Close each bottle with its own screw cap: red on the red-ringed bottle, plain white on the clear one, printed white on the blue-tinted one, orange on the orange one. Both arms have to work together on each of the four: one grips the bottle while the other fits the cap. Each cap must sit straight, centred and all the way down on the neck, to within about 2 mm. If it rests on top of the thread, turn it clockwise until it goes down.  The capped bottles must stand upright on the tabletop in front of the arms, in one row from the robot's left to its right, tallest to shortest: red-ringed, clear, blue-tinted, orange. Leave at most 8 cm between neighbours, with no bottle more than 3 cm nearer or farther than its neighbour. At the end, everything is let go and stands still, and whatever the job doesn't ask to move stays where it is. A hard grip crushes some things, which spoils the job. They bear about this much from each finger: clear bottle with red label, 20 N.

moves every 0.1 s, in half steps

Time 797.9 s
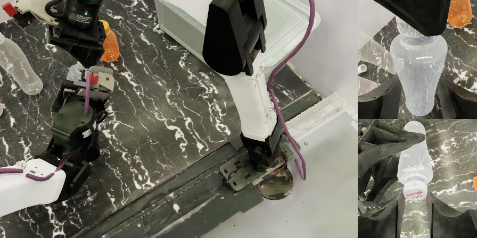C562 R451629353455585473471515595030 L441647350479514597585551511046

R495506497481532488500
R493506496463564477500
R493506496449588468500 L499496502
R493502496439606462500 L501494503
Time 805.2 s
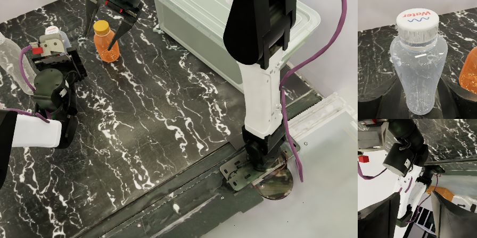C562 R462616357449582473586544473045 L425655384480496598598500520046

L498500499500500500529
L498500499500500500529
L498500499500500500524
hold
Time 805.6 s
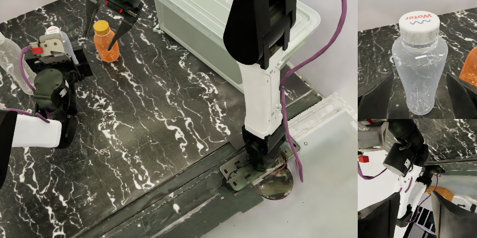C562 R462616357449582473586544473045 L425655384480496598598500520074

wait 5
L500494493
L502486485
L505470465
L509452447
L508432427
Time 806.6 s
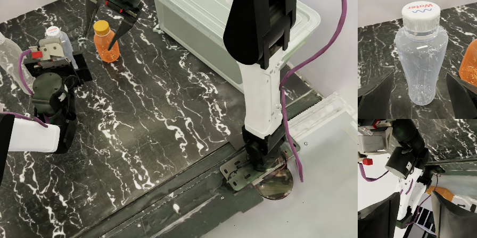C562 R462616357449582473586544473045 L426654379481498598598501519074

L507422417
L494442411
L483468410
L480488429
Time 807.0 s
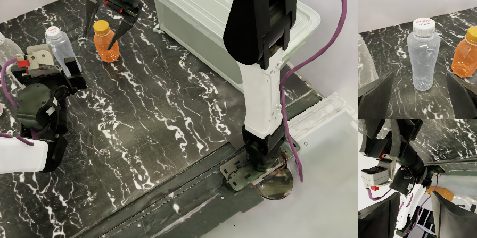C562 R462616357449582473585544473045 L426646367482497598598500518074

L483492445
L487488468
L488486481
L491484488
